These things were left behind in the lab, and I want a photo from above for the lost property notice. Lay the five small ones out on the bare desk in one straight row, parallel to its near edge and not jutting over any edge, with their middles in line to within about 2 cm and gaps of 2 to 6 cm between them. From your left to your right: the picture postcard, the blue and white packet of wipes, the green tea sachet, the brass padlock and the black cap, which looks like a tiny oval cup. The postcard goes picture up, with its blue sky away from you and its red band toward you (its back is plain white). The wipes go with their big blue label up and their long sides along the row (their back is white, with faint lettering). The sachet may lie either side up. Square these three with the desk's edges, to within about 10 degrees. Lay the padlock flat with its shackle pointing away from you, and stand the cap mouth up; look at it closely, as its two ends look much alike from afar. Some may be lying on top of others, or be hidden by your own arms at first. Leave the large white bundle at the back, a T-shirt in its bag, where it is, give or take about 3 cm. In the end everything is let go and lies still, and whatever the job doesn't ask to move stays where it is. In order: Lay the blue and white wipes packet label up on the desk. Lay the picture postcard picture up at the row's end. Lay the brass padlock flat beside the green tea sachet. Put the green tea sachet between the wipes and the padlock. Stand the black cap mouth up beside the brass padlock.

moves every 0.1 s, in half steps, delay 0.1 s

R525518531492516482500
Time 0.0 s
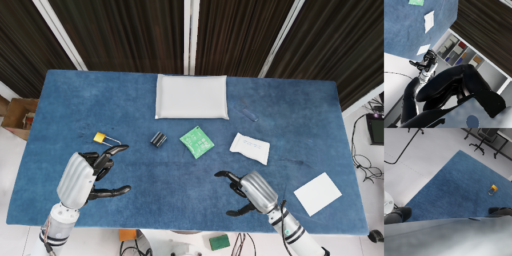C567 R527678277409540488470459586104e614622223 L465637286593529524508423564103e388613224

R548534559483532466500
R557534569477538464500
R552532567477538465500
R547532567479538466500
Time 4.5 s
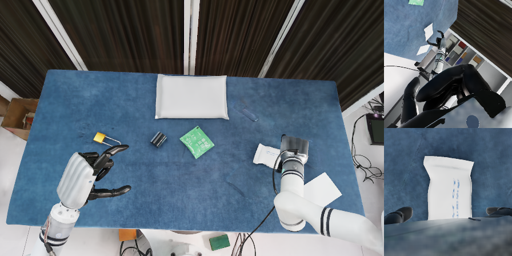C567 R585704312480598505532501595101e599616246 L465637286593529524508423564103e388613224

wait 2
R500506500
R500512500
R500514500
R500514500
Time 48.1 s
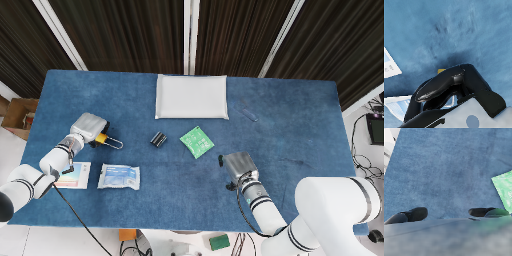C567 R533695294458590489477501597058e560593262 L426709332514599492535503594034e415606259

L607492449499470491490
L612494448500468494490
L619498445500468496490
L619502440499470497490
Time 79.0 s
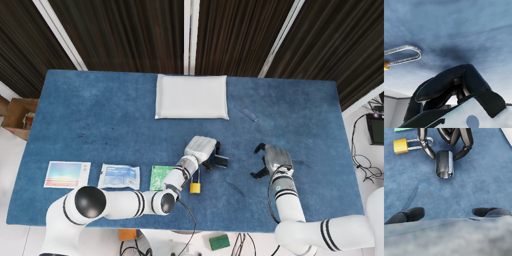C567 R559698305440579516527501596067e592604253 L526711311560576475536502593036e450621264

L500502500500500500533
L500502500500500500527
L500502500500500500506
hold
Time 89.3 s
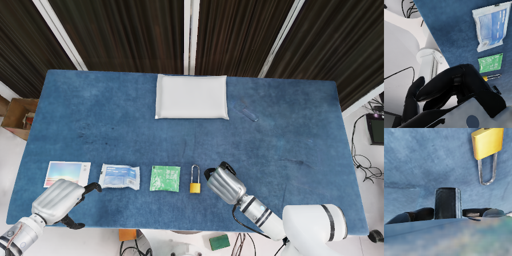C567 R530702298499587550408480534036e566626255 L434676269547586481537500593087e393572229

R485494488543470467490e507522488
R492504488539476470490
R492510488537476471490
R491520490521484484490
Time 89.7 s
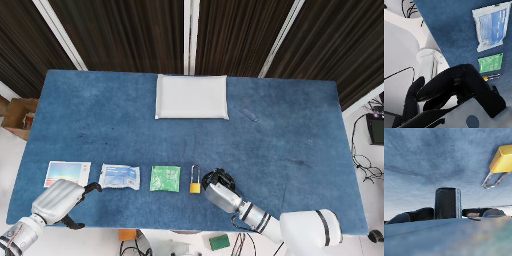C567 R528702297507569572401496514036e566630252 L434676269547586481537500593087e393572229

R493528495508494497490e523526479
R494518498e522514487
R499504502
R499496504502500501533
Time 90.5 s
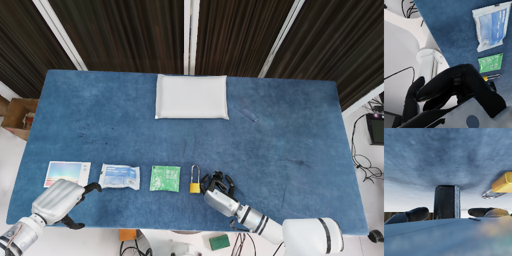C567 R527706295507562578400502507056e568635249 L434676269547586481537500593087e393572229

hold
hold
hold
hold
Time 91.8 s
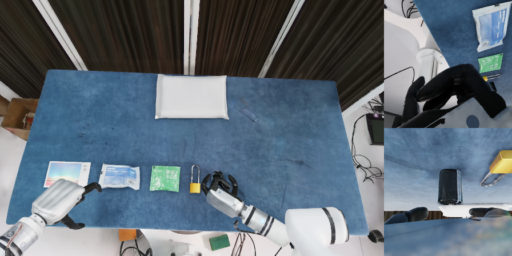C567 R530698293506568573400500509059e569626254 L434676269547586481537500593087e393572229

R583468478451522516509e561418519
R597474477449524517512
R597476475449524517509
R597478475450522513512
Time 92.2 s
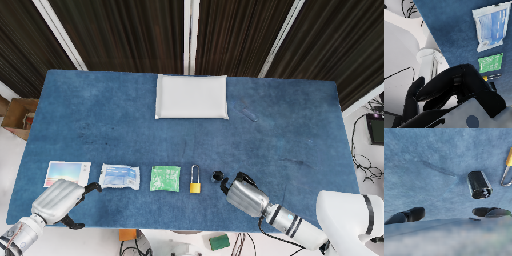C567 R545692287504590543403492525068e579610258 L434676269547586481537500593087e393572229

R595478476448522512510
R594476478450520513512
R594474478452520514509
R598476479451520511511
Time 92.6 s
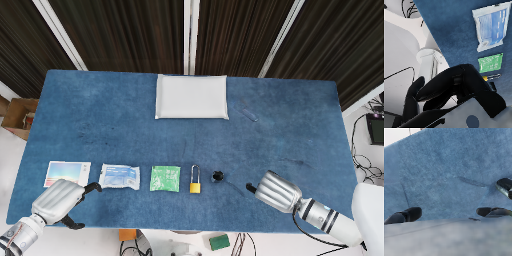C567 R563688281494600503410493543079e586596257 L434676269547586481537500593087e393572229

R598478478451520511509
R563486492474510505506
R527496502
hold
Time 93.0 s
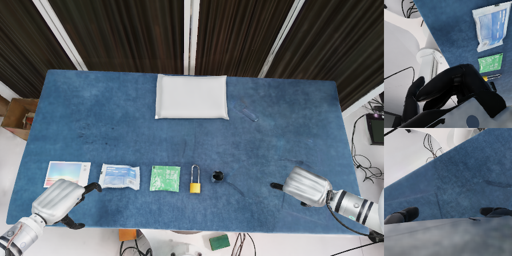C567 R577685277486596478415500553086e591590254 L434676269547586481537500593087e393572229

hold
hold
hold
hold
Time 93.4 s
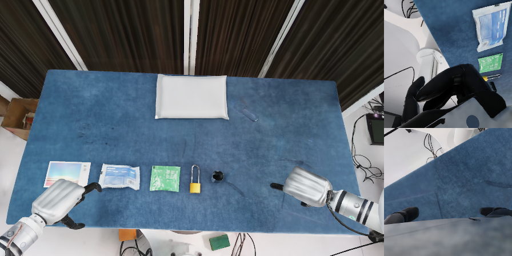C567 R577685277486596478415500553086e591590254 L434676269547586481537500593087e393572229

hold
hold
hold
hold
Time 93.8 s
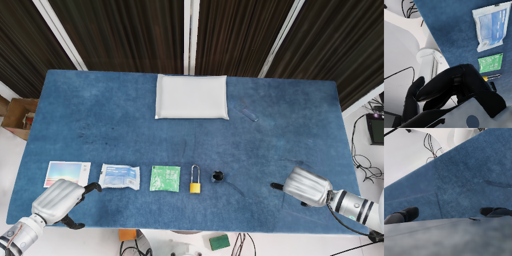C567 R577685277486596478415500553086e591590254 L434676269547586481537500593087e393572229

hold
hold
hold
hold
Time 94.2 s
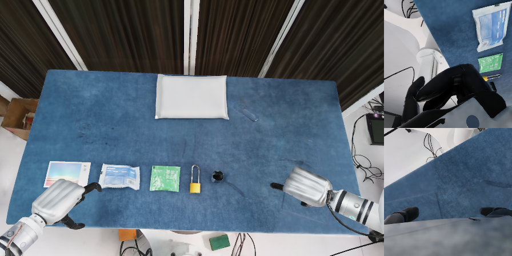C567 R577685277486597478415500553087e591590254 L434676269547586481537500593087e393572229

done
